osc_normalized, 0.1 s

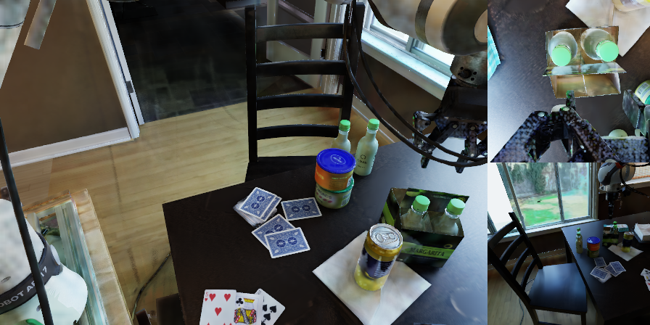R 692 -207 222, -2 -2 -100, -68 74 0, 53. Camera 172 -406 623, 37 66 -66, 85 -52 -4

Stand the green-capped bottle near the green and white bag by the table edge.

[-0.005, -0.048, -0.020, 0.001, 0.003, 0.014, -0.22]
